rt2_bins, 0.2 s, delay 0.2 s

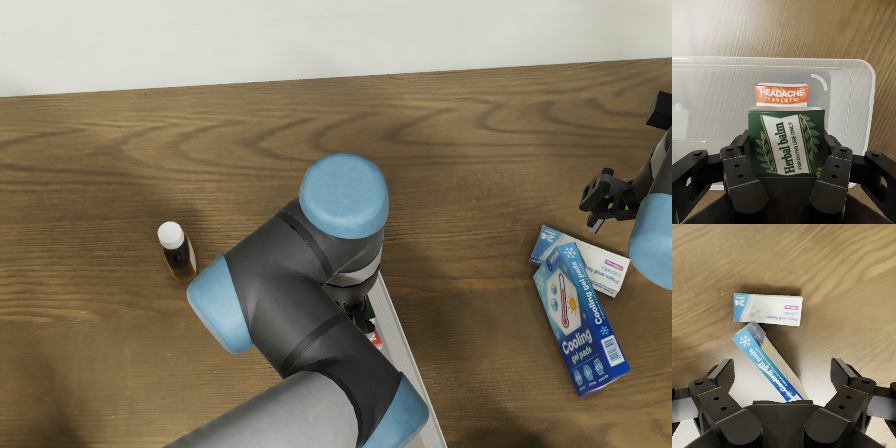R 395 -353 197, 0 0 -100, -42 -91 0, 85. L 371 -24 119, 0 0 -100, 97 25 0, 56. Camera 55 8 1038, 41 -3 -91, -8 -100 0

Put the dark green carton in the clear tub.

0 128 128 128 128 128 128 0 128 128 120 128 128 128 84
